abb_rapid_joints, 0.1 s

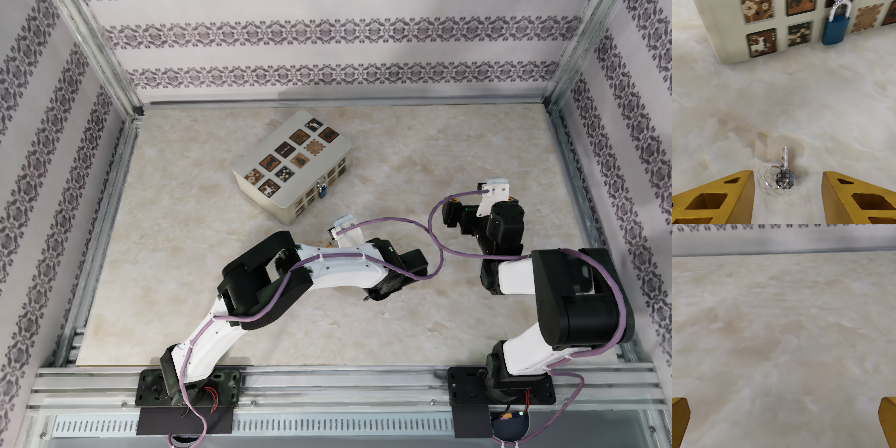R joints 2 88 19 48 -1 3, 378 -292 85, 93 4 -37, 3 -100 -3, 93. L joints -66 130 90 -58 -57 -99, 290 8 46, 73 43 -53, 50 -87 -1, 30. Camera -163 -4 953, 49 2 -87, 0 -100 -2
T_ROB_R: MoveAbsJ [1.7,88.4,19.2,47.6,-1.3,3.1], vmax, fine, tool0;
T_ROB_R: g_MoveTo 93.0;
T_ROB_L: MoveAbsJ [-66.1,129.9,89.7,-58.3,-56.9,-99.3], vmax, fine, tool0;
T_ROB_L: g_MoveTo 29.9;

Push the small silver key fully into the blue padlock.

T_ROB_L: MoveAbsJ [-65.0,130.7,87.0,-52.4,-57.0,-96.4], vmax, fine, tool0;
T_ROB_L: g_MoveTo 21.6;
